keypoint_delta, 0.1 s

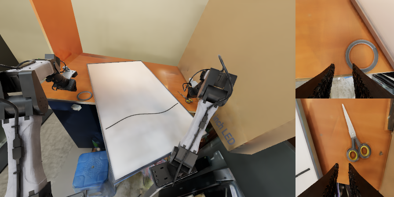R 396 496 627, -8 94 34, 98 1 20, 22. L -411 500 564, 5 88 48, 100 -1 -8, 37. Camera 566, 10 66 74, 99 -16 0

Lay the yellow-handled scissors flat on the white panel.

R503516507504497507495497506 L504517510502496506512496510
